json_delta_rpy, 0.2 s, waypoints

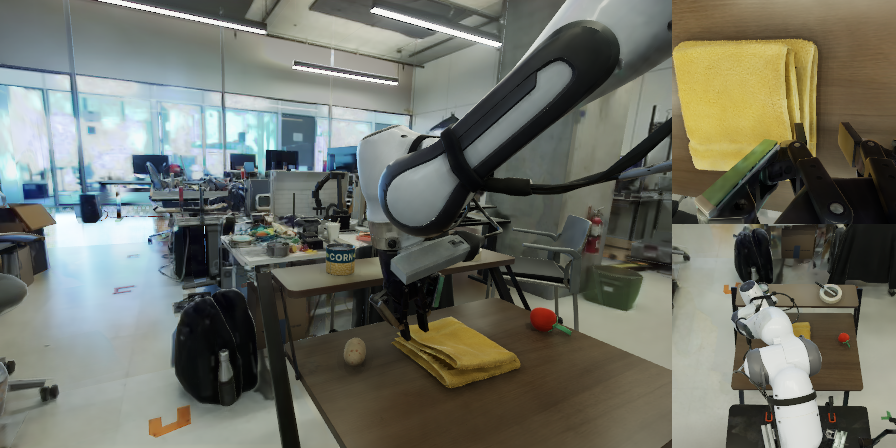R 705 161 74, 0 -26 -96, 0 96 -26, 35. Camera 265 518 357, 90 -40 -17, -41 -91 3

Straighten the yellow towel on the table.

{"arm": {"position": {"x": -0.7, "y": 0.3, "z": -0.9}, "rotation": {"roll": 0.2, "pitch": -0.2, "yaw": 0.1}, "grip": 0.40}}
